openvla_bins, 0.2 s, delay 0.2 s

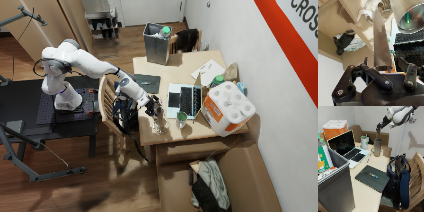R -2 35 1371, 61 52 60, 29 -85 43, 80. Camera 1504, 1 -46 -89

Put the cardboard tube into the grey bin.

128 128 128 128 128 128 231
